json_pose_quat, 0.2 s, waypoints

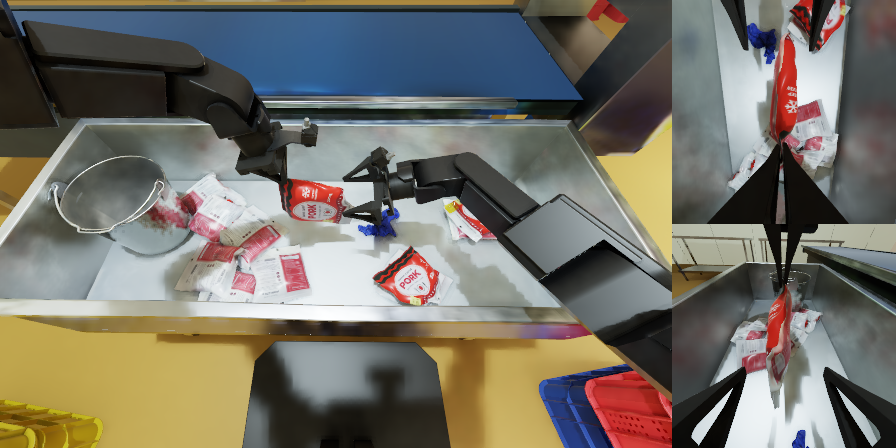R 543 5 236, 2 94 -35, 100 -1 1, 89. L 541 137 293, -1 -25 -97, -100 2 1, 3. Base. Camera 217 25 682, 50 1 -87, 1 -100 -1
{"right": {"position": [0.543, 0.005, 0.236], "rotation": [0.398, -0.581, -0.579, -0.411], "gripper": 0.089}, "left": {"position": [0.541, 0.137, 0.293], "rotation": [0.093, 0.696, -0.707, 0.086], "gripper": 0.003}, "base": [0.000, 0.000, 0.000]}

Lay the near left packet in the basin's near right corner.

{"right": {"position": [0.542, 0.012, 0.232], "rotation": [0.399, -0.581, -0.579, -0.410], "gripper": 0.090}, "left": {"rotation": [0.094, 0.696, -0.707, 0.085], "gripper": 0.000}}
